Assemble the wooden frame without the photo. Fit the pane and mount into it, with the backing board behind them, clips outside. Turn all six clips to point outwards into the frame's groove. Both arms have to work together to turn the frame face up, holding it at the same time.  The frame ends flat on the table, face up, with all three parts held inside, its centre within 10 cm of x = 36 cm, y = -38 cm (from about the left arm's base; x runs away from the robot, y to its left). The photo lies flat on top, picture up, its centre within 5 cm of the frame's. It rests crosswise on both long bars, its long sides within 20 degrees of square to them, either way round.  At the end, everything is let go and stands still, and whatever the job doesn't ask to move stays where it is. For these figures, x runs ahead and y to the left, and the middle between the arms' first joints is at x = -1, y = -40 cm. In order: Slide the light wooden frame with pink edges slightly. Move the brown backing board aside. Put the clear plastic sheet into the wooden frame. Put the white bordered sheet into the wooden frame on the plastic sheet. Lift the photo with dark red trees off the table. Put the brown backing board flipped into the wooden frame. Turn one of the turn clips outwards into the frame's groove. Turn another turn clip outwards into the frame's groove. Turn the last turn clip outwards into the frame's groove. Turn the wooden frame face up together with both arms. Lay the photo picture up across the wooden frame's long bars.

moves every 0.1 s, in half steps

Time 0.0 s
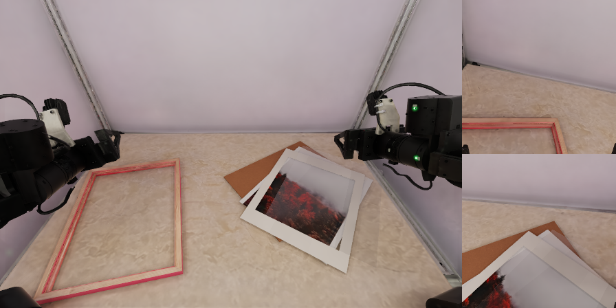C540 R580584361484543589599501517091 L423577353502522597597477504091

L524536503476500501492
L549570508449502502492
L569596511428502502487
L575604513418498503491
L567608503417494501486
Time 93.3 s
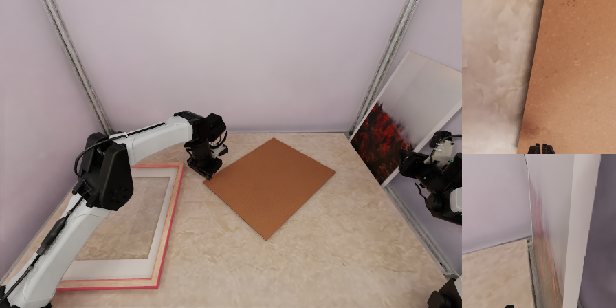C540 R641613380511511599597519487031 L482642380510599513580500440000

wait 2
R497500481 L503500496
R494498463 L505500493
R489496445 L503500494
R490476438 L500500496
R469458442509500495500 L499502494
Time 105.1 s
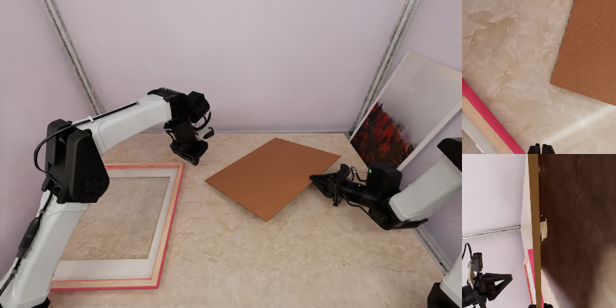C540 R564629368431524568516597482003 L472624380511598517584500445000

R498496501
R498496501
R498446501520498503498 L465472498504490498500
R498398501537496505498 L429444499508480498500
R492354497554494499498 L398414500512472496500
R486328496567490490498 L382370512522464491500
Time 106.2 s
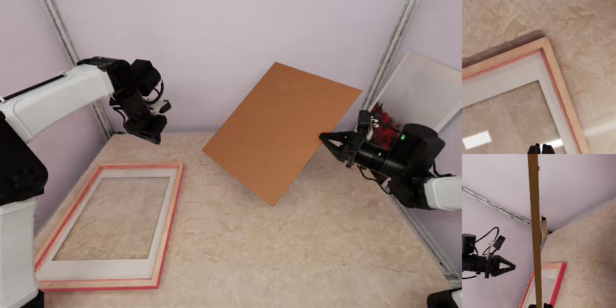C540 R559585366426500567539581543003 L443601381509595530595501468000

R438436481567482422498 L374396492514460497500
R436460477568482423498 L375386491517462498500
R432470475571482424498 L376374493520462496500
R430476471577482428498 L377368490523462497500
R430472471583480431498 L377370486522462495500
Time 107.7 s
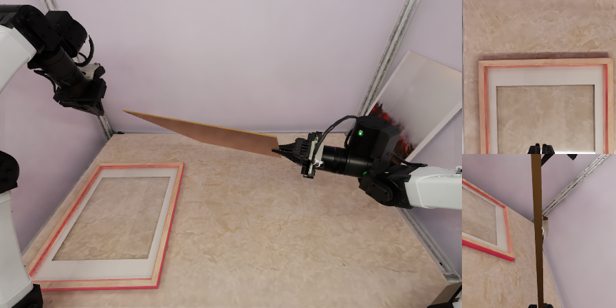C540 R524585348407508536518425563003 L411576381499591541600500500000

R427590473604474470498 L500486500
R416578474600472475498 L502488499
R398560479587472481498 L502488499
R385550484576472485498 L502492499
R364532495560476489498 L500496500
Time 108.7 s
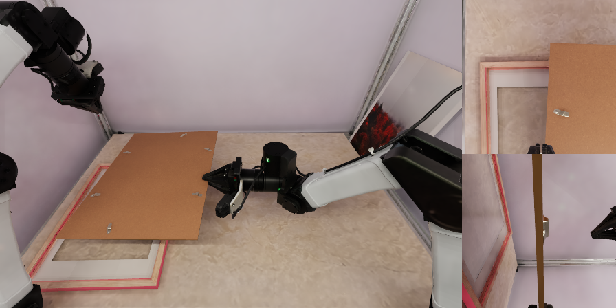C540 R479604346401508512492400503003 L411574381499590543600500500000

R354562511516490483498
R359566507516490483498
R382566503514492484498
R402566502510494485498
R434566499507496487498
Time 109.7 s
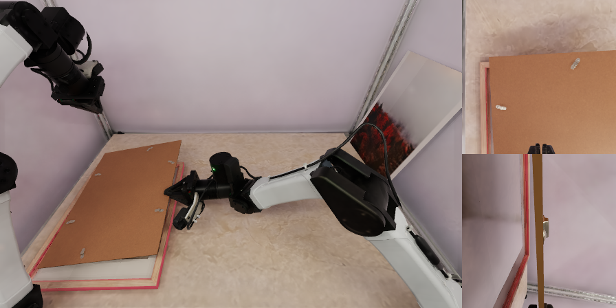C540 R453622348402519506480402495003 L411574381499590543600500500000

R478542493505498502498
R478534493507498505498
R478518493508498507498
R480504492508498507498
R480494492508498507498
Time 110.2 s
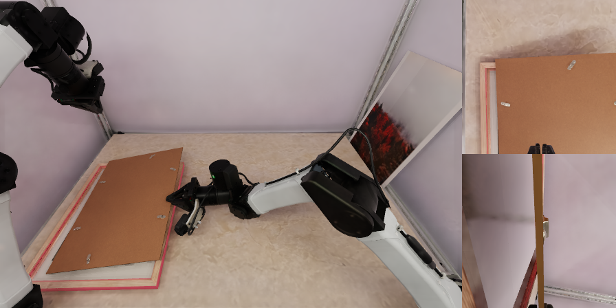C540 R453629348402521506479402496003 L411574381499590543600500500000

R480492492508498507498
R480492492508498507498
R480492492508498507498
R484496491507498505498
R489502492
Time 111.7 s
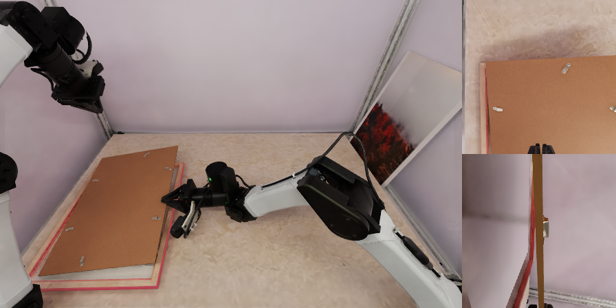C540 R450628346402518506482402492003 L411574381499590543600500500000

R498510492
R498512492500504500498
R499516489
R500518482
R502520478
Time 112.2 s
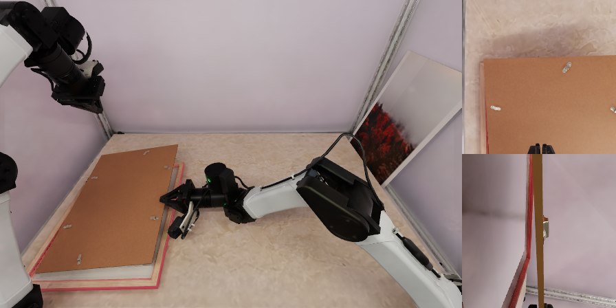C540 R449626346402516507483402490003 L411574381500590543600500500000

R503522476498498496498
R507522474497498495498
R508520473497496495498
R508518473495496496498
R508510473
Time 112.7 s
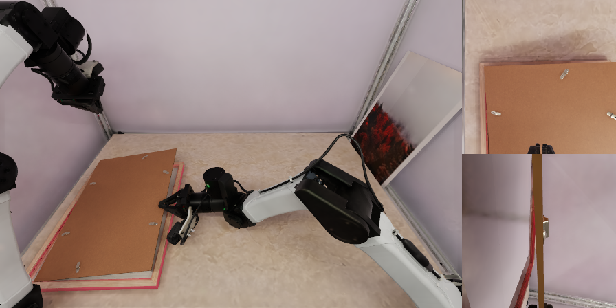C540 R449629343402517506482402491003 L411574381500590543600500500000

R507504471
R508504476
R508502480
R508504485495496496498
R509506486491496496498
R507508487489496497498
R508512489486496496498
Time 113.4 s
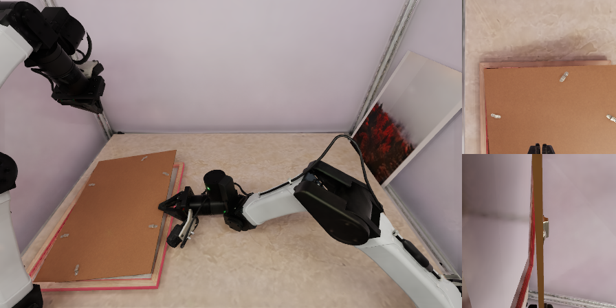C540 R449629342402517506483402491003 L411574381500590543600500500000

R508514489484496495498
R507516492484496495498
R506518490482494496498
R506522490481494494498
R499524489484496495498
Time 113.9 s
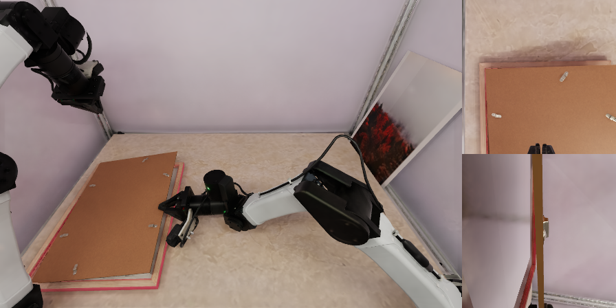C540 R449629342402517506483402495003 L411574381500590543600500500000

R494526489486496496498
R489526492489498497498
R488526495491500496498
R492518497491500496498
R496514497494500497498
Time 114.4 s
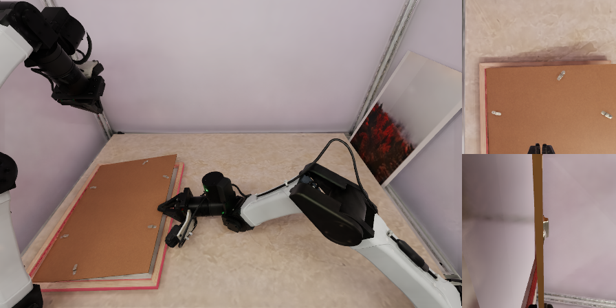C540 R448632342402517506483402496003 L411574381500590543600500500000

R498512496493500495498
R500514496493500495498
R500514496493500495498
R500514496494500497498
R500512496494500497498
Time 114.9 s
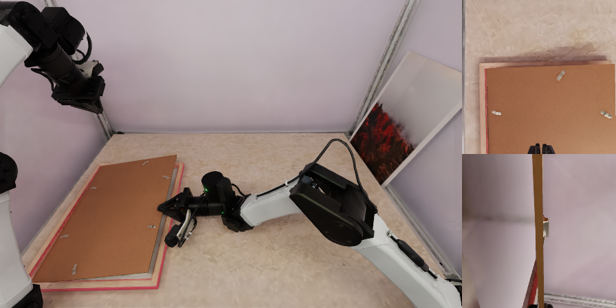C540 R447632342402517506482402498003 L411574381500590543600500500000

R500512496494500497498
R501510497
R502508499
R500506500
R500506500
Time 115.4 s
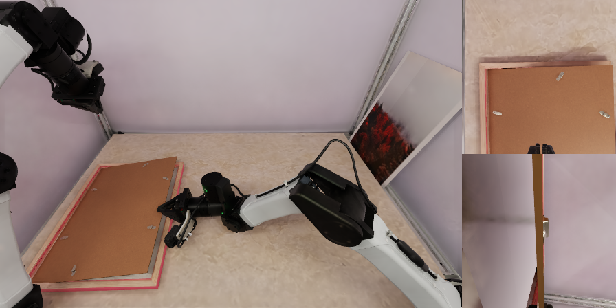C540 R447632342402518506482402500003 L411574381500590543600500500000

R502506499
R502506499
R502506499
R502506499
R502506499
R502506499
R502506499
R497506499
R495506498
R489506497500500496498
R486506496
R489506497
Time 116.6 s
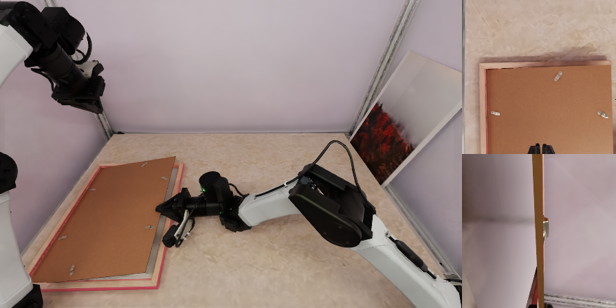C540 R446632342402518506482402500003 L411574381500590543600500500000

R494508497
R497508499501500497517
R499510498501500497517
R499510498501500497514
R499510498
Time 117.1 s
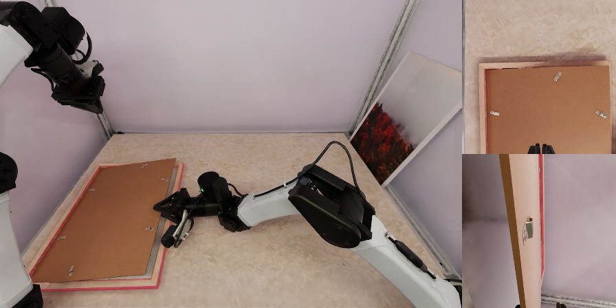C540 R445632342402519506481402500019 L411574381500590543600500500000

R500508500
R500506500
R497504499501502488500
R496502500500502478500
R496502500499502469500
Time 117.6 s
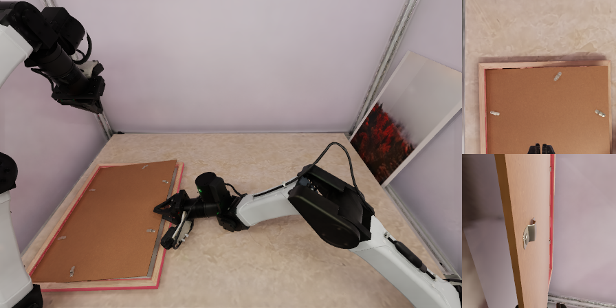C540 R445635342403525506475403500019 L411574381500590543600500500000

R496496500500500466500
R498488501501500463500
R500480500501500463500
R502476499501500463505
R504476498501502463505
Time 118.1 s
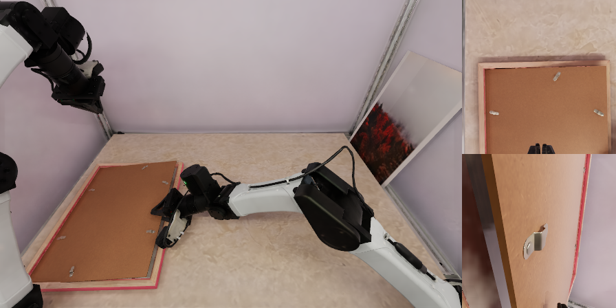C540 R443637342411545506454411500021 L411574381500590543600500500000

R506482499500502462505
R508490498500502462500
R510506497500500457500
R516530496498500454500
R535546493495502460500
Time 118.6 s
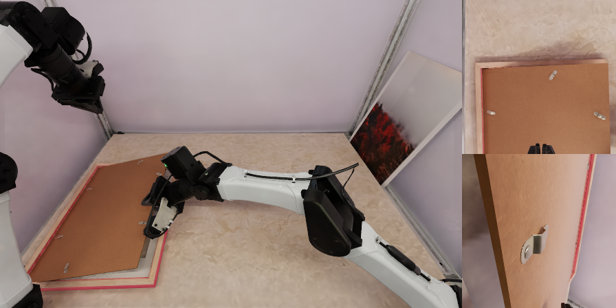C540 R440629343419559508441419496024 L411574381500590543600500500000

R554548492491502466500
R563538491491502475500
R559502496495500487500
R552444500
R559428501
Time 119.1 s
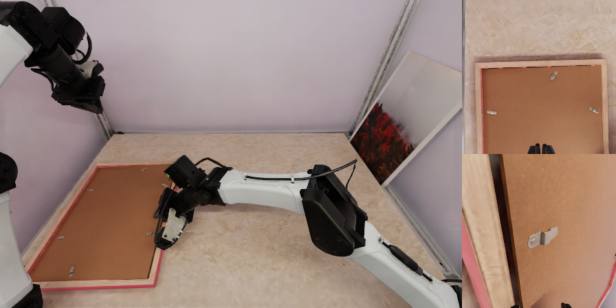C540 R448639339429570505430429499024 L411574381500590543600500500000

R566420506
R570414513
R557428518
R539442518
R523462513
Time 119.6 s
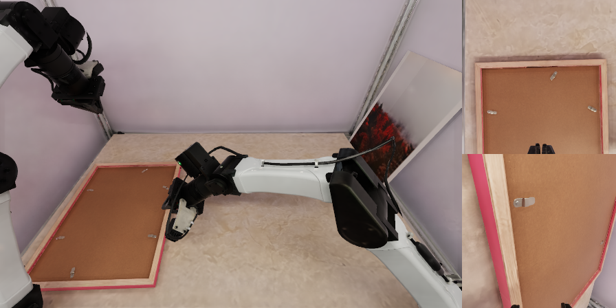C540 R455629340428569507431428498024 L411574381500590543600500500000

R520480503
R519482501
R520484503
R518480504
R513476507
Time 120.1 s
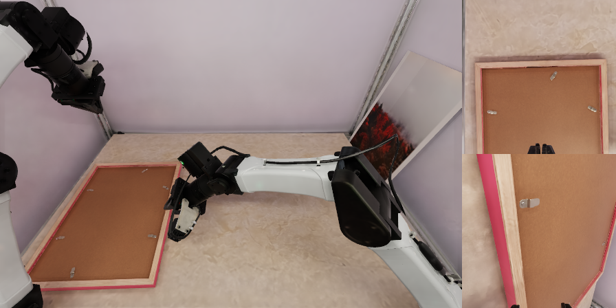C540 R456629340428569506431428499024 L411574381500590543600500500000

R507480505
R503492501
R502506495
R502514495
R502514495
R502514495
R500512496
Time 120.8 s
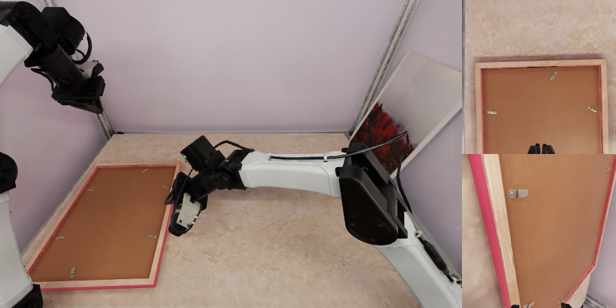C540 R457626341427568506432426499024 L411574381500590543600500500000

R501512497
R499508498
R499506498
R499506498
R497506499
R534502500477514512500 L521534471487524505514
R571498501455528526500 L542568442473546510508
R604488504436540541500 L559596415462566513510
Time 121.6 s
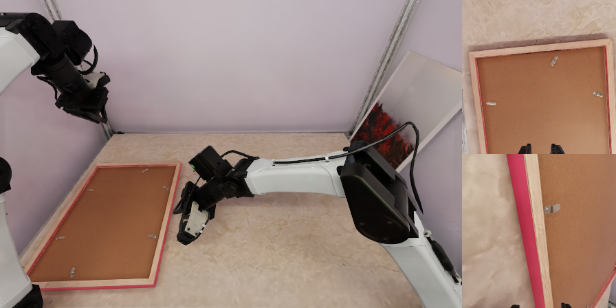C540 R466635337429570501430429512024 L413583376500595532599503490009

R603442527432550556500 L570588409462578513500
R584404539434556569500 L571582411466582513508
R571398532432556572500 L566584411465584514506
R560410516425554567500 L566592406468584512508
R556422507419552561500 L564592407472584510500
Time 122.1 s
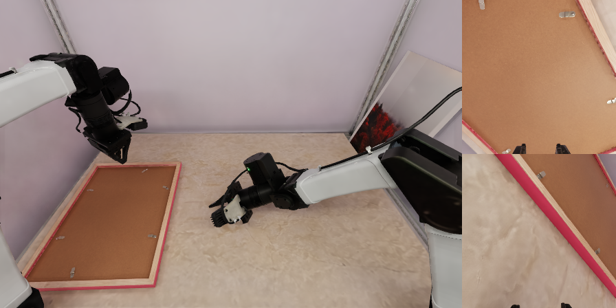C540 R488632339414551503463433564024 L426603357500600504582502443018

R544428502412550556500 L562592408483582507500
R538428500407550551500 L563586413494582501500
R529428496403550547500 L564586416503582496500
R525434491396550543500 L567586422508582494500
R521438489393550541500 L569588430508580494500
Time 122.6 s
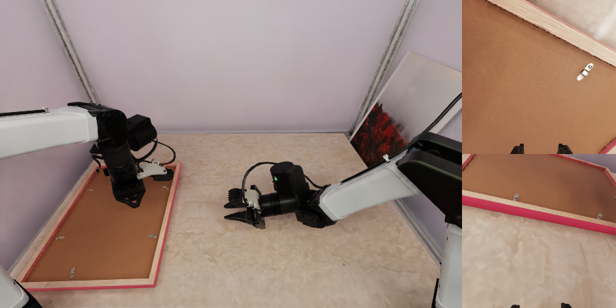C540 R497628335407536507499478598024 L437623336496600495543497410020

R521444489391550537500 L569590434507578492500
R519452490390548536500 L557574454507562492500
R517458489392546535500 L544560468507548492500
R511464490392544535510 L528536490507528492500
R508470489392542535510 L519524501505514493500
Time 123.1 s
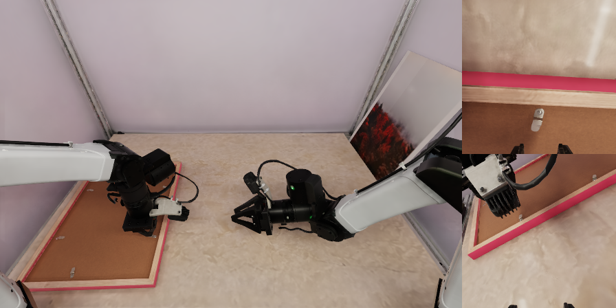C540 R502626330405530512525544586030 L446637326498600498510499400020

R503470489393540534512 L509518504503506496500
R501470488394540535506 L504520500
R502468490397538536509 L500518496
R502470490397538536506 L496516493
R502470490397538536509 L495510491
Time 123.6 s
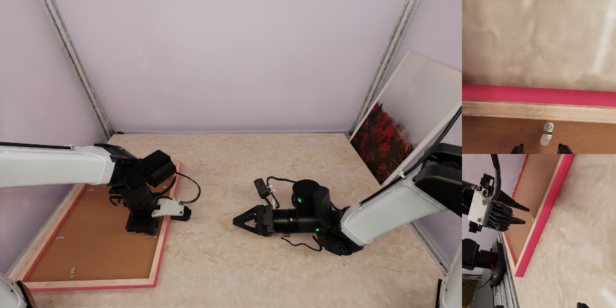C540 R503627325405527515531588535045 L447638328500600502508502400020

R500470491397538536506 L494510489494500501500
R497468499427530529500 L494510489493500504500
R497466506457522525500 L494510489493500504500
R496464514483514518500 L497508490495500503500
R497466511496510514500 L498504492
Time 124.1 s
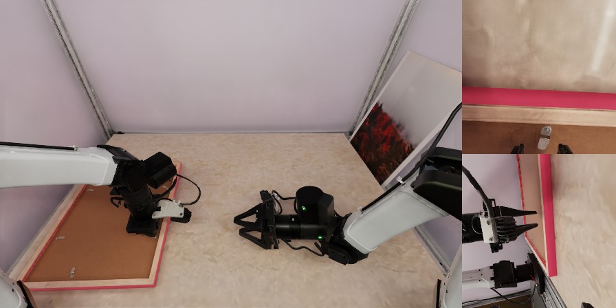C540 R503626322405525517524597495050 L447640328499600500508500400020

R497472511501508511500 L497500495
R496472509504506512500 L497500495
R497476508505504509500 L497500495
R498484505506502506500 L498498496
R499492503
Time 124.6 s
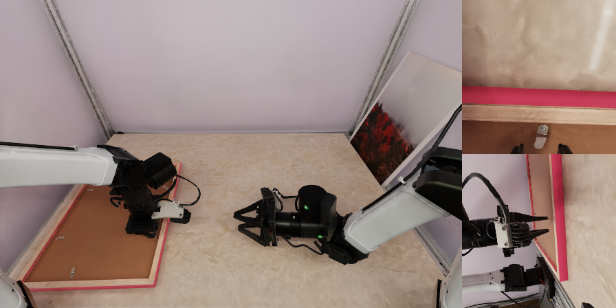C540 R503623324404520520519598494050 L446640327499600499508499400020

hold
hold
hold
hold
hold
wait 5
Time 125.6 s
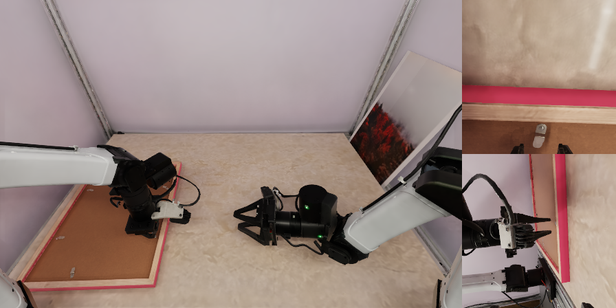C540 R503622324404519521519598496050 L446640327499600499508499400020

L501480502499488498500
L501462502499478498500
L501462502501432497500
L506464508503392496500
L507472510504358495500
